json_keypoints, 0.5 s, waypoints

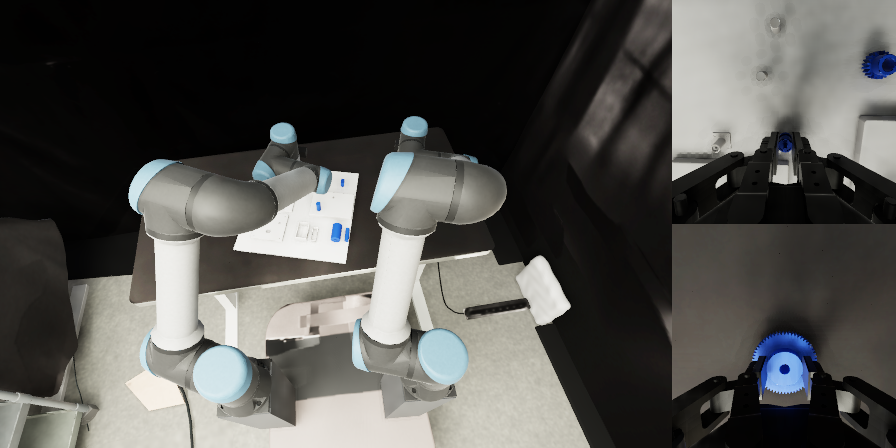R 620 -285 42, 1 0 -100, -21 -98 0, 31. L 641 105 31, 0 0 -100, -21 -98 -1, 12. Camera -170 -14 1076, 53 -2 -85, -7 -100 -2
{"right": {"points": [619.7, -284.7, 161.7, 625.7, -260.0, 41.7, 614.9, -309.7, 41.7]}, "left": {"points": [641.2, 104.3, 151.5, 637.9, 89.1, 31.4, 644.8, 120.6, 31.5]}}

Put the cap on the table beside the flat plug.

{"right": {"points": [620.0, -286.1, 151.4, 627.5, -255.1, 31.4, 614.0, -317.4, 31.4]}, "left": {"points": [641.1, 104.3, 151.5, 639.0, 95.1, 31.4, 643.3, 114.7, 31.5]}}
